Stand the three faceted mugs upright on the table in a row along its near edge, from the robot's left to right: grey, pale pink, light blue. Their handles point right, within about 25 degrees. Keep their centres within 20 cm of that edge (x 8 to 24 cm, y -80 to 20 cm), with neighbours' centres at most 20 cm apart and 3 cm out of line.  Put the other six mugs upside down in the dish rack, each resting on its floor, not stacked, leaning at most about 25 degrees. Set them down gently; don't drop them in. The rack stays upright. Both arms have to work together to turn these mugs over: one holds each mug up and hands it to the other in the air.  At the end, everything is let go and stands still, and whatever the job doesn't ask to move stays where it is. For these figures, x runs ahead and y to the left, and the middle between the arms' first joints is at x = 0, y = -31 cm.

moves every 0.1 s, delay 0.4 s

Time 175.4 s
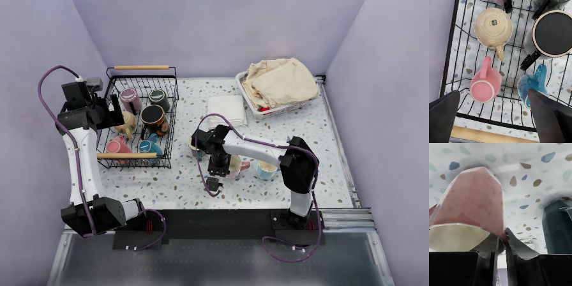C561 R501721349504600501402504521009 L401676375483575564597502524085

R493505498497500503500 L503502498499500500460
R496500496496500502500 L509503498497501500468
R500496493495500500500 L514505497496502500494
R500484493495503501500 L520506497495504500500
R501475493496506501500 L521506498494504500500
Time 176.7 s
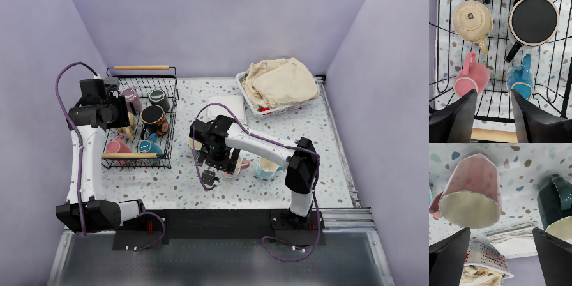C561 R500707350500600502406499533084 L412677375489579560599504513042

R519481506497531510500 L520509498493503501500
R520481507498531511500 L521509498492504501500
R521482507498531511500 L520509498492504501500
R522482508498531511500 L520510497492504501500
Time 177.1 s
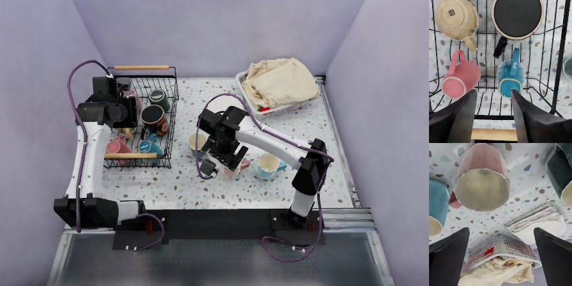C561 R507698353493600504420492560085 L421679375493582556600505505042

R522483508498531511500 L520510497493504501500
R521485509499531512500 L520510497493504501500
R521486509499530512500 L520510497493504502500
R522486509500530512500 L521510497493504502500
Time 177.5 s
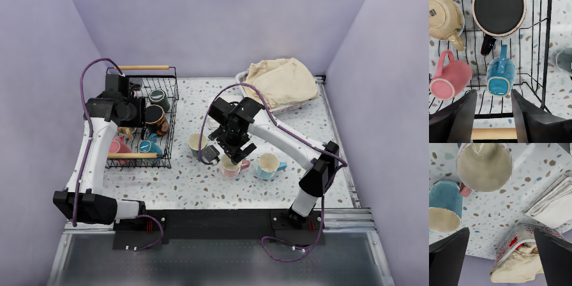C561 R516692357488599508441486579085 L428681375496585552600506498042

R522488508500530512500 L521510497493504502500
R522489508500530512500 L520510497494504502500
R523491508501530512500 L519510497494504502500
R523493508501529512500 L519510496494504502500
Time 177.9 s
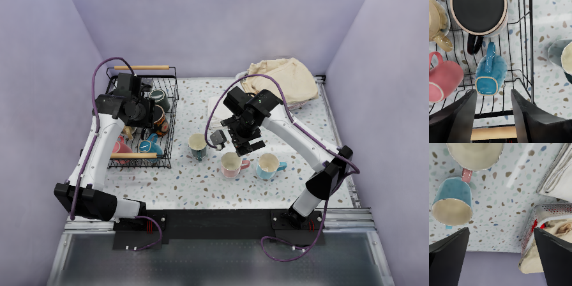C561 R525686360484598514466481592085 L435682374499587549599506491042

R523495507501529512500 L520510496494504502500
R523498506500529512500 L520511496494504502500
R523501507500529512500 L520512496494505502500
R522501508501529513500 L519512496494505502500
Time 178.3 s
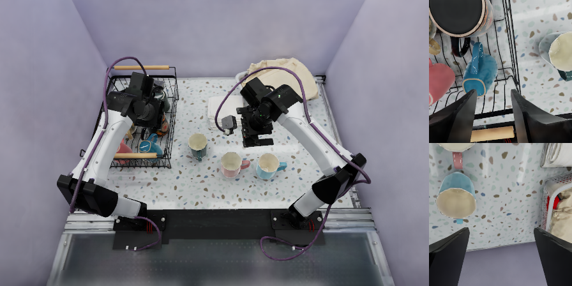C561 R535681363481596522495477597085 L443684374502589546599506484042

R521502509502529513500 L519512496494505503500
R520501510504529513500 L520511496494505502500
R520502511504528513500 L521512496494505502500
R520502512505528513500 L520512496494505502500
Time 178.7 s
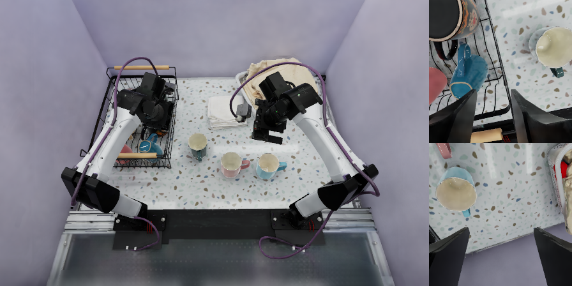C561 R547678364482594529523475594085 L450686373504591542597506477042

R521504512505528513500 L520513495494505502500
R520504512505528513500 L520514495494505502500
R520505511506528513500 L520514494494505502500
R520505512506528513500 L521514494494505502500
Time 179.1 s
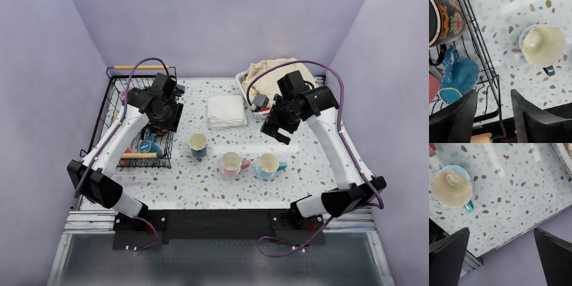C561 R556676364484592536547475585085 L456688373506592539596506471042

R520507512507528513500 L521514495494505502500
R521507512507528512500 L521515494494506502500
R521508512507528512500 L520516494494506502500
R522508512508528512500 L520516494494506501500
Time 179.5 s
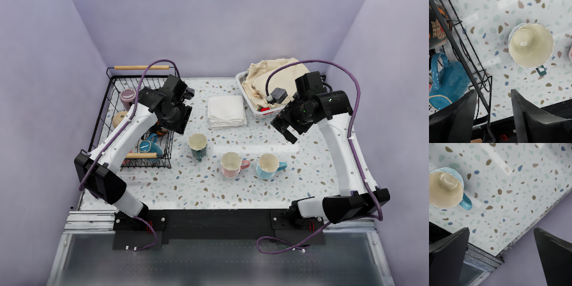C561 R566676363489590543570477567085 L462691372507593536593507465042

R523510512508529512500 L521516495494506501500
R524511511508529511500 L522515495494506501500
R524511511508528511500 L523516495494507500500
R525512512509528510500 L523517494494507500500
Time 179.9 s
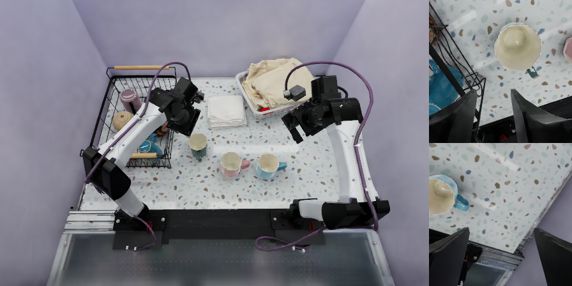C561 R575677362496588548587480545085 L468694371507594532591507459042

R526513511509528510500 L522517494494507500500
R526514511509528510500 L522517495495507500500
R525514510509528509500 L522517496495507500500
R523514511509525508500 L520516497496507500500
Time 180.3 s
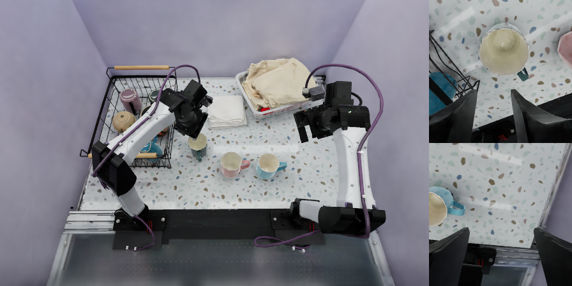C561 R585679359505586551598486514085 L475698369508596527588506453042

R519512512509521507500 L517514498496506499500
R517510512508517506500 L515512498497505499500
R515509512508514505500 L512510498497505499500
R513509512507511504500 L511510498498505500500
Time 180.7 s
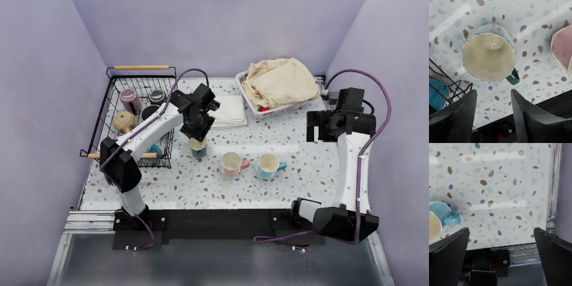C561 R592683357512585552599492490085 L479702368508597523586505449042

R511509511506510503500 L511510498497505500500
R510508512506509503500 L510509498497504500500
R510508511506508503500 L509509498497504500500
R511509510505508502500 L508509497497504500500
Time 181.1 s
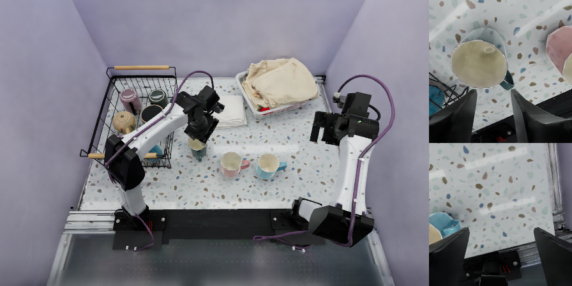C561 R597685355517584551596497473085 L483704367509597521584504446042

R509508510505506502500 L507508497498503500500
R507507512505504502500 L506508497498503500500
R506506512505503501500 L505507498498503500500
R505505513505503501500 L504507498498502500500
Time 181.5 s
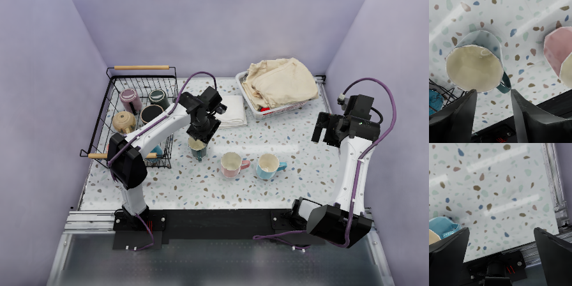C561 R599686354519584551594498467085 L484706367509598520583504444042

R504505513505502501500 L504507498498502501500
R504505513505502501500 L504507497497502501500
R504504512505502501500 L503507498498502501500
R504501511504501500500 L502504498
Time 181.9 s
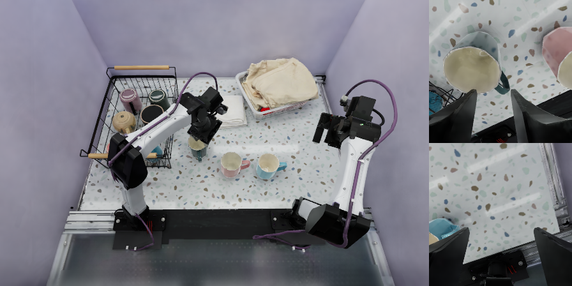C561 R600687354520584550594499465085 L485706367510597520582504444042

R502498509504500500500
R501498506
R500500503
hold
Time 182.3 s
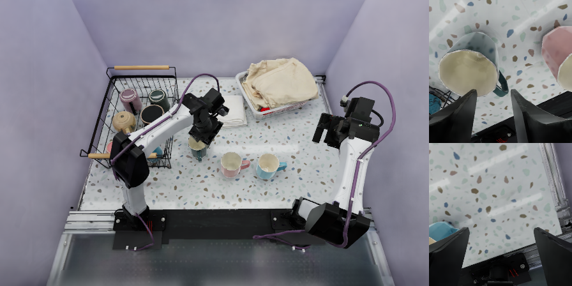C561 R601689355521583551593500462085 L486708367509598518582503442042

R499502499
R499502499
R499502499
hold
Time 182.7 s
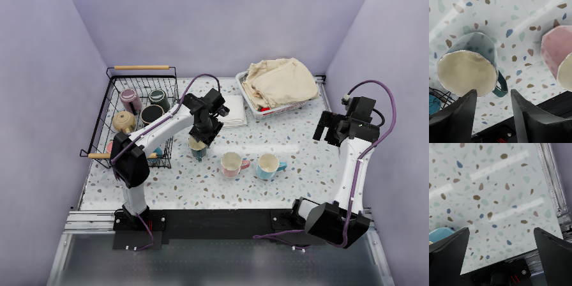C561 R601688357521581554593501463085 L486708366509598518581503442042

hold
hold
hold
hold
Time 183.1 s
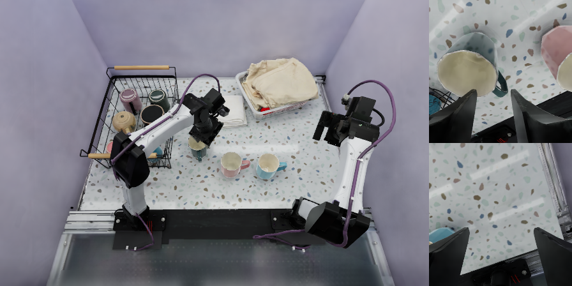C561 R601688357521582554593501463085 L486708366509598518581503442042

hold
L501502502501500499500
R500501498 L504505504501500498500
L505513504
L505520503501500498500
L503526501
L502528500
L502524500500500499500
L502520500
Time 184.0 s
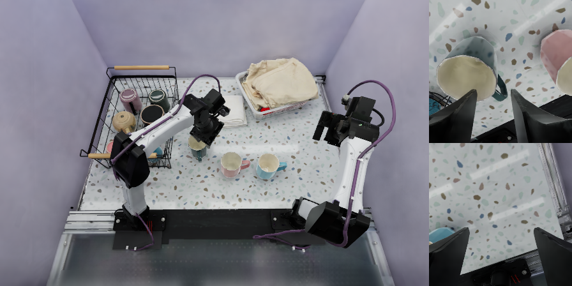C561 R601688357521582554593501463085 L487710367510598519581503442042

L502514500500500499500
L501511499
L501506499500500500460
L500505499500500500460
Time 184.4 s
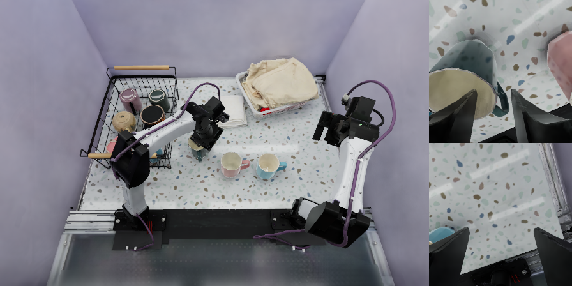C561 R601688357520582554593501463085 L486719366509598518581503442042

L500503499499500500472
L499503499499499501494
L498503499499499501494
L498503499499499501494
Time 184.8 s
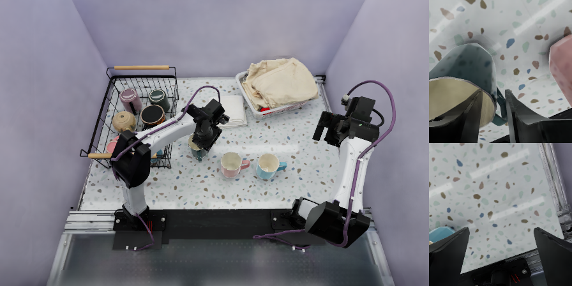C561 R601688357520582553593501463085 L487721366510598519581503441006

L498503499
L498503499
L498503499
L498503499
L498497500500498501494
L498490502502497500494
L497480505506492500494
L497470509511488499494
L497462506516483497494
L498453505520481495494
L497450497523478493494
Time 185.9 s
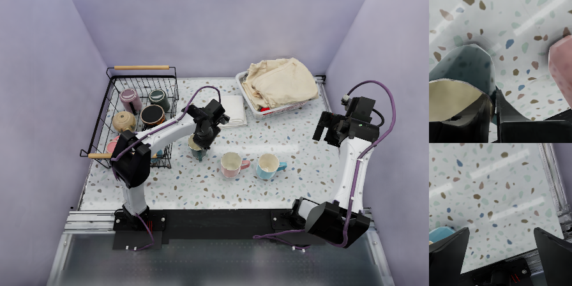C561 R601688357520582554593501463085 L487721366510598519582503442007

L496453493523477492494
L494462486522475493494
L494467483520473493494
L494470481518472493494
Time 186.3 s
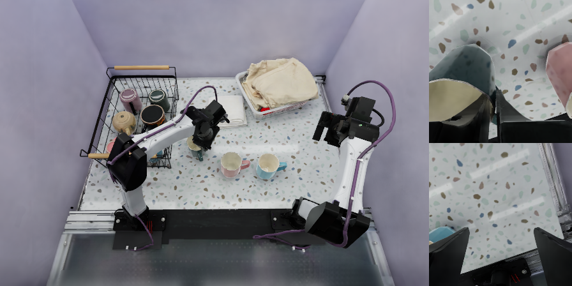C561 R601688357520582554593501463085 L487714365508595530589507455007

L492471480516471493494
L488473480513471495494
L485474479511471497494
L484475483508471498494
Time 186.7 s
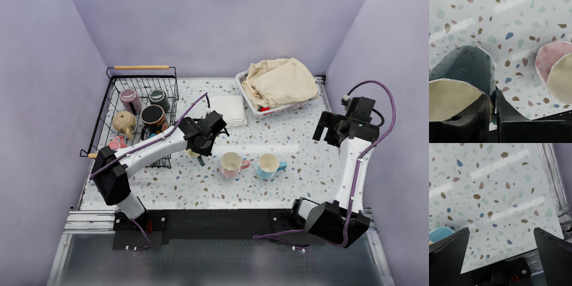C561 R601688357520582554593501463085 L487708356505590543596507473007

L485473486507471498494
L488470493505471497494
L489472496503472498494
L489480497499474499494
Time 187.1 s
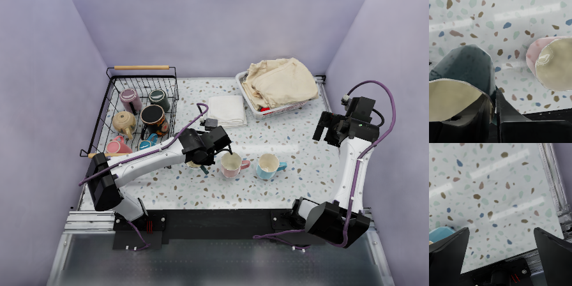C561 R601688357520582554593501463085 L486705346498588547600505495007

L488486496496475500494
L488489499494476500494
L489491502493476499494
L489494507492477498494
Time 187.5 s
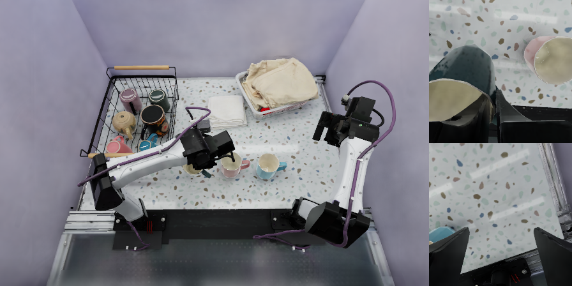C561 R601688357520582554593501463085 L485699343492589546599500517007

L488497511491477497494
L489501516490478496494
L491505519490479495494
L492512524491480495494
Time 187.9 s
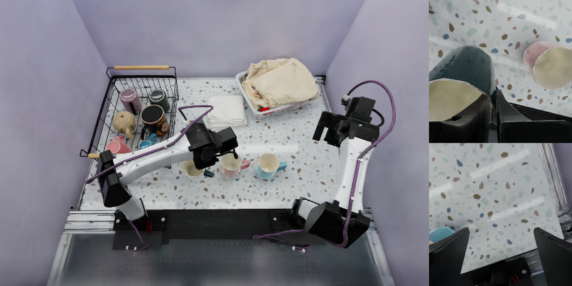C561 R601688357520582554593501463085 L485698342485592536591499541007

L494518528492481494494
L495526527494485495494
L495533523496489496494
L495535511496494499494
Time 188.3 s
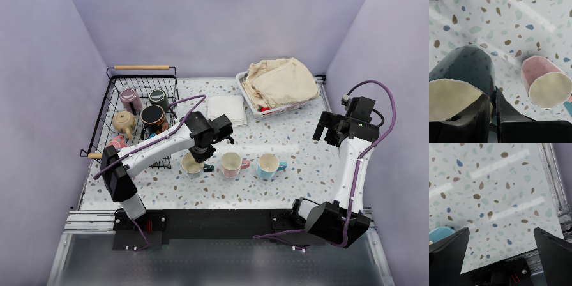C561 R601688357520582554593501463085 L482701347483596524581500558007

L497532504497497500494
L498523502
L497517501499499500494
L496510501
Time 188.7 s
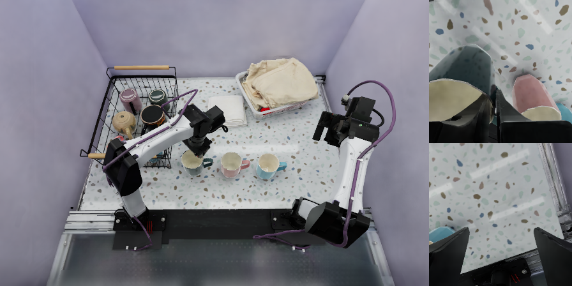C561 R601688357520582554593501463085 L479712354483598514570502571007

L496505501500499502494
L496501501
L496499501
L496501503500499502536
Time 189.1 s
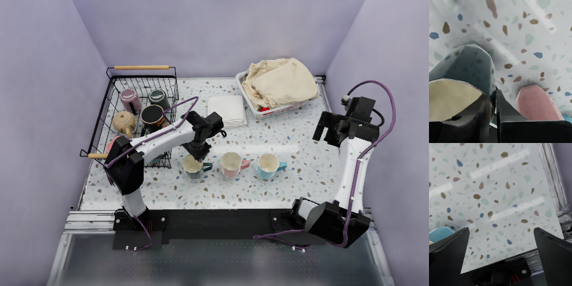C561 R601688357520582554593501463085 L479720354483598512570504571007

L496504505501499502536
L496503505501499502530
L496503504
L492498501499499504500
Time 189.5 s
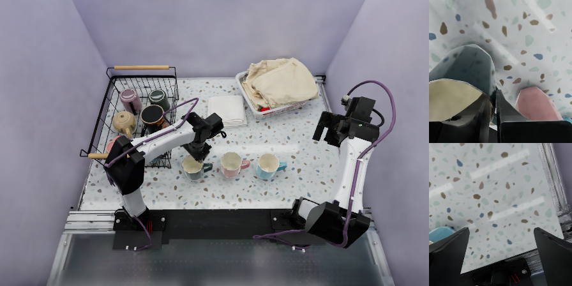C561 R601688357520582554593501463085 L479720354483598512570503572009

L489493497498499506500
L490479500499500504500
L493466503501500503500
L498452515506501497540
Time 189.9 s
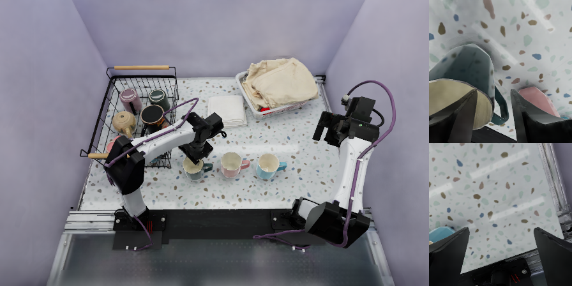C561 R601688357520582554593501463085 L479720354484598512570502572041

L500445524510501492540
L495445528513501490532
L492445529514501489507
L491455522512501491500
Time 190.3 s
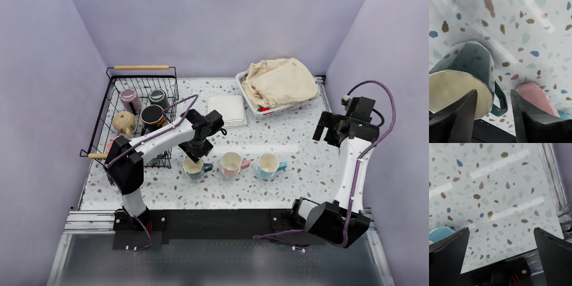C561 R601688357520582554593501463085 L480715355484598513570502572047

L492465517510501493500
L494479509506501497500
L498486505504502498500
L500487504504502498500
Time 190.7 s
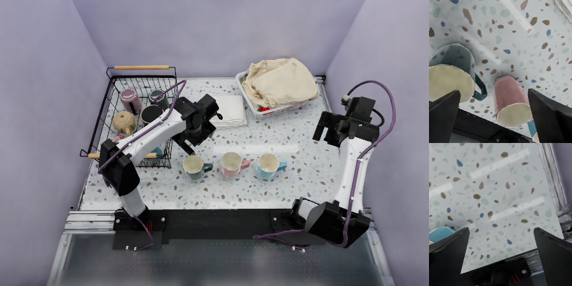C561 R601688357520582554593501463085 L480700365496597525567484572085

L500488504504502498500
L500487504504501498500
L500487504504501498500
L500488504504501498500
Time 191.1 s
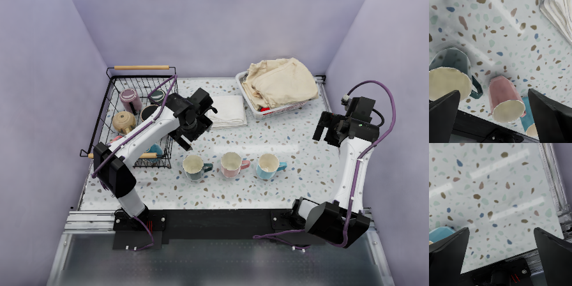C561 R601688357520582554593501463085 L479698366497596527567482572085

L499491503503501498500
L499495502
L499499502
L501502502
